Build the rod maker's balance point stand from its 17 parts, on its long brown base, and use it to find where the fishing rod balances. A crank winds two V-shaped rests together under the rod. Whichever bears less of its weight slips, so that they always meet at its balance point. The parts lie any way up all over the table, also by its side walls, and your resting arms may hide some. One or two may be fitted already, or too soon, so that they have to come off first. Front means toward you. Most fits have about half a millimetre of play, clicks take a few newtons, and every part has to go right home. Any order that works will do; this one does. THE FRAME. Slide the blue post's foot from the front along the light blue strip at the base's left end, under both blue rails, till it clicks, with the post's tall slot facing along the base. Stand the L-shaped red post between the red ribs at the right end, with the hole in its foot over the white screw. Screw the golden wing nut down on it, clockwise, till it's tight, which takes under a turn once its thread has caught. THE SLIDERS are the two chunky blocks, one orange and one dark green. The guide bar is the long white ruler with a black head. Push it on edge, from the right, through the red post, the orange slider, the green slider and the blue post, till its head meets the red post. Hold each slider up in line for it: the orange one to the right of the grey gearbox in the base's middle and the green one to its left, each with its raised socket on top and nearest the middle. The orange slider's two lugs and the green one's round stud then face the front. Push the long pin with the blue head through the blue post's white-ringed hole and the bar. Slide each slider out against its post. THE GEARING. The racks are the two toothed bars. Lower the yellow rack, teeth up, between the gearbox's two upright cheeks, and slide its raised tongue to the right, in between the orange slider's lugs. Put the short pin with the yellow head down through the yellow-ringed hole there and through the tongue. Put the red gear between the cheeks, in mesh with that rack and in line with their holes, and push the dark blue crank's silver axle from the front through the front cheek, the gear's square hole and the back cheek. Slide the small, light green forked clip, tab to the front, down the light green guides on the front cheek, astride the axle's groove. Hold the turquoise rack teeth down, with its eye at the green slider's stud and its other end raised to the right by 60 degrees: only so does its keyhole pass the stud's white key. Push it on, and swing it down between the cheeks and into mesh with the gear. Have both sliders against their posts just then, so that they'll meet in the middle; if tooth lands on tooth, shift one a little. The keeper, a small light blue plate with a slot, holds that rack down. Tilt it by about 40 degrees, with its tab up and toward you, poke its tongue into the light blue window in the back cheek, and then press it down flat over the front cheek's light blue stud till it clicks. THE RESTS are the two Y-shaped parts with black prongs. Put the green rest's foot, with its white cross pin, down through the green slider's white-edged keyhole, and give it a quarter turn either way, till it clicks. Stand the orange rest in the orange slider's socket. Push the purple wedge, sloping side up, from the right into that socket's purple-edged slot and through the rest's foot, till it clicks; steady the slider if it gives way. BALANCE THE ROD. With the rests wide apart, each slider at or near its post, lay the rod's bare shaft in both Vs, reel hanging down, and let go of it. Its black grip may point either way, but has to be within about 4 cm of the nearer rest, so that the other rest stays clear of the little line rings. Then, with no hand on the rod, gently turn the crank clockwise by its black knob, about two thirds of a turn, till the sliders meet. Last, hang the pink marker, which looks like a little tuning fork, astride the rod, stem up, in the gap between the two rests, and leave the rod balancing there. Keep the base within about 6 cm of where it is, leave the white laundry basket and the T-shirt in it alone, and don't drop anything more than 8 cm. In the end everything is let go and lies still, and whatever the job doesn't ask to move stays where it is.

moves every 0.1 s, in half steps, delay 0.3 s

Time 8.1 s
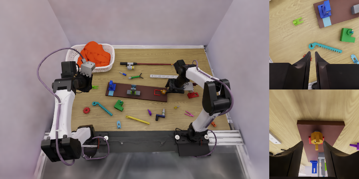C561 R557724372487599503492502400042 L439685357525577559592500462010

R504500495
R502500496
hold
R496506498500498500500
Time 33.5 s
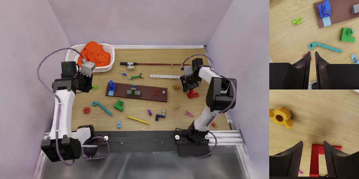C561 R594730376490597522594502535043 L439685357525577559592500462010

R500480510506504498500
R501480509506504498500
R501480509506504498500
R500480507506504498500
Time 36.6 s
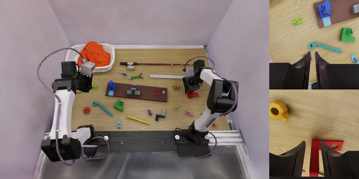C561 R596730372492597522596502528032 L439685357525577559592500462010

R509500489507504500500
R507502485506502498500
R507500485506502498500
R506500488506500498500
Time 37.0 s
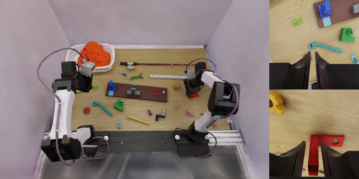C561 R597731369493597523596501527032 L439685357525577559592500462010

R505498494506500498500
R506498498507500500500
R504498499506500498500
R503498498506500498500
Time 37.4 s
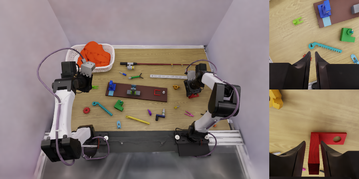C561 R597731368493597523597501526032 L439685357525577559592500462010

R503498498506500498500
hold
R504498502
R502500503
hold
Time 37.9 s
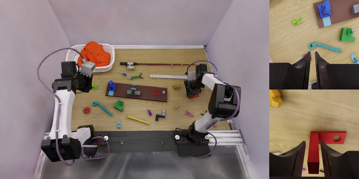C561 R597731367493597524597500526032 L439685357525577559592500462010

hold
hold
hold
R499502498498500501468
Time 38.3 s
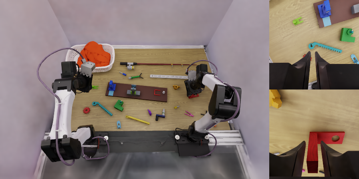C561 R598730368494596526597500525032 L439685357525577559592500462010

R499502498498500501468
R499502498498500501480
R499502498498500501485
R499502498498500501485
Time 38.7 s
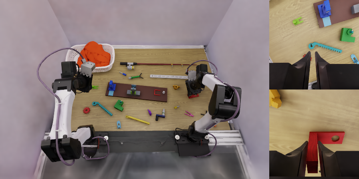C561 R598730368494596526597499526016 L439685357525577559592500462010

R499500498498500501485
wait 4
R499492498
R500484497
R500478497
R500470500
R501470504
R501472509
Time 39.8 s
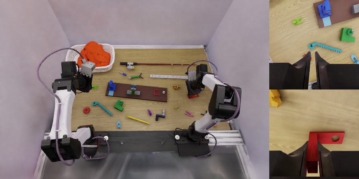C561 R598730367494597524597500525016 L439685357525577559592500462010

R501478509
R501480509506500498490
R501480512507500500490
R501480512507500500490
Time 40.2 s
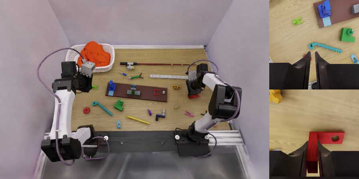C561 R598729366493597522597501525016 L439685357525577559592500462010

R500486510
R501496504
hold
R499504498
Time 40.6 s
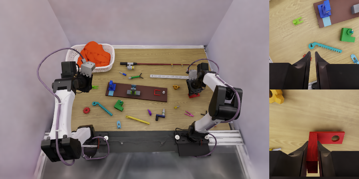C561 R598727367494597525597500525016 L439685357525577559592500462010

hold
R499504498
R499504498
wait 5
R496488501
R492474503
R467452512497506500490
R445432522497510500490
R423434526496516501490
R412448518493520500490
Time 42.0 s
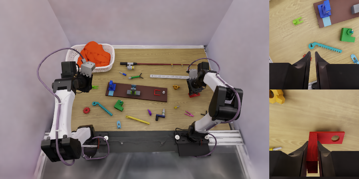C561 R598724368494597525597500525016 L439685357525577559592500462010

R415468509489526498490
R417484500486528498490
R415486502489530495490
R415486504492530496490
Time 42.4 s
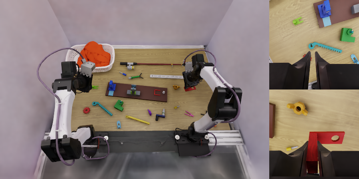C561 R585714374492596527597502522016 L439685357525577559592500462010

R415486504495530493490
R415490504498530494490
R415494502498530494490
R414498497501530494490
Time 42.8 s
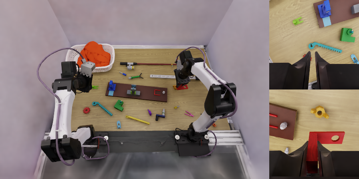C561 R570712375494597523599503514016 L439685357525577559592500462010

R413502495503530493490
R418504495503528493490
R443504499503524493490
R456512500504522495490
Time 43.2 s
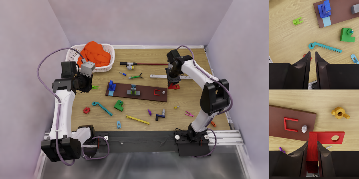C561 R556711375497597523600502505016 L439685357525577559592500462010

R466516497505520494490
R464518498505518494490
R463520499505514494490
R468520503507512495490
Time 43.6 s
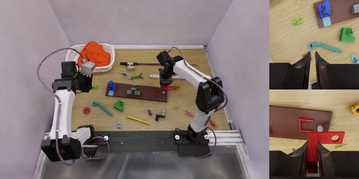C561 R547712374499597523600502497016 L439685357525577559592500462010

R477514509508512494490
R483514510509510496490
R487516509509508496490
R490522510508506494490
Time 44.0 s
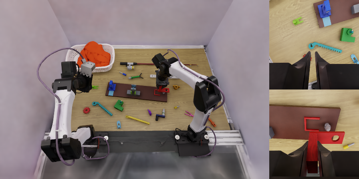C561 R542715372500598522600501493016 L439685357525577559592500462010

R492526506508506494490
R494532502505504494490
R496528501504504492490
R497520502504504492490
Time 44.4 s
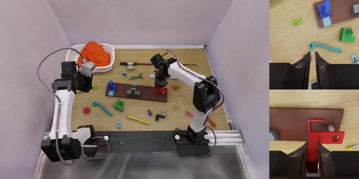C561 R541715373500597524600502491016 L439685357525577559592500462010

R497516502505504494490
R497512502505502494490
R500512503505502494490
R498512501504502492490
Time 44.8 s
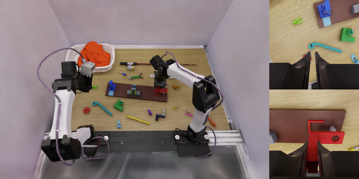C561 R540717373500597524600502491016 L439685357525577559592500462010

R500512500503502493490
R500508500
R504506502
R504502502
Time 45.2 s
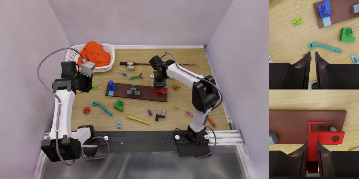C561 R540718373502597525600500491016 L439685357525577559592500462010

hold
hold
hold
R500506500
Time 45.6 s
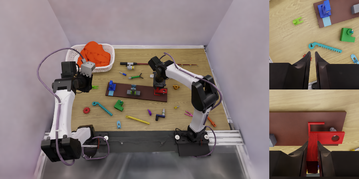C561 R540719373504596526599499490016 L439685357525577559592500462010

R501510502501502502490
R501510502
R501506502
R499498506
R499496506
R500498503
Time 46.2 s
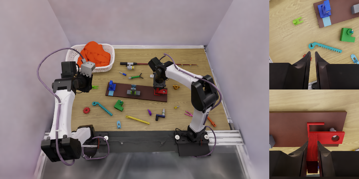C561 R540721373504597526599499490016 L439685357525577559592500462010

hold
hold
hold
hold
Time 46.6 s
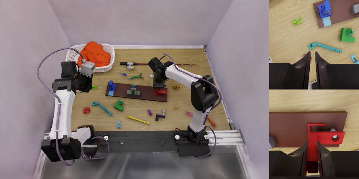C561 R540721373504596526599499489016 L439685357525577559592500462010

hold
hold
R501496502
R501496502
R501496502
hold
R498496501
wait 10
R500500500
R501504502
R500510500
R500516500
R500522500
R502528499
R503532498
R504536495
R502534496
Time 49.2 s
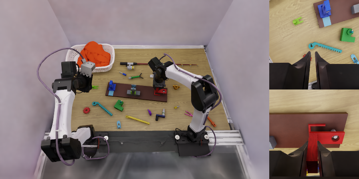C561 R539721374503596527599500489016 L439685357525577559592500462010

R503532498
R503528498
R504526495
R504526495
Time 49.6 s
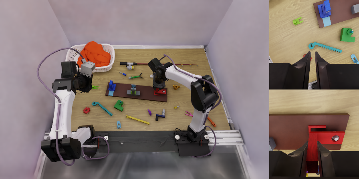C561 R539722374503596528599500489016 L439685357525577559592500462010

R504526495
R504526495
R504526495
R504524495
R504524495
R504524495
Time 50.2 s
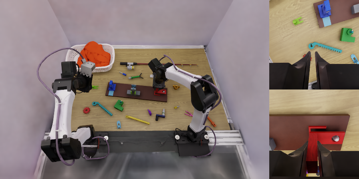C561 R539723374503596528599500489016 L439685357525577559592500462010

R504524495
R504524495
R504524495
R504524495
R504524495
R504524495
R505518494493500500506
R505514494488500501500
R506514491488498501500
R506512491486498500500
R506514491488498501500
R505516489490498500500
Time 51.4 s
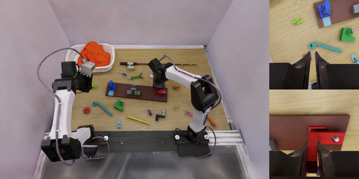C561 R539723374502596527599501489016 L439685357525577559592500462010

R505518489493500497500
R505520489493500497500
R505522489
R505524489496500498500
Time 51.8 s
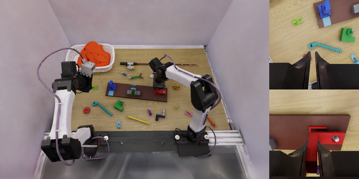C561 R539723374501596526599502490016 L439685357525577559592500462010

R505524489
R505524489
R506522488
R506520488495500496500
R506520488495500496500
R506520488495500496500
R506520488495500496500
R506520488495500496500
R506520488495500496500
R506520488495500496500
R507520490495500496500
R507520490495500496500
R506520488495500496500
R508518487496498501500
R508516484495498503500
R508516484495496506500
R508518484492496506500
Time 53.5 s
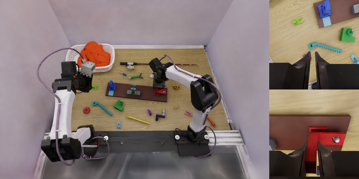C561 R539723374501596527599502490017 L439685357525577559592500462010

R508520484491498504500
R507524485490500500500
R507526485489500498500
R507528485490500497500
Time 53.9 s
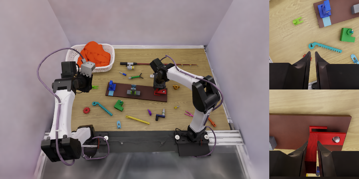C561 R539723374498596529599505491017 L439685357525577559592500462010

R507530485490500497500
R507532485489500495500
R507532485489500495500
R505532487489500495500
R505532487489500495500
R505532487489500495500
R507532485489500495500
R507532485489500495500
R507532485489500495500
R505532487489500495500
R507532485489500495500
R507532485489500495500
R507532485489500495500
R507532485489500495500
R507532485489500495500
R507530485485502493500
R507526485483502493500
R507528485483502493500
R508528484485502493500
R508530484489502495500
R509532481490502497500
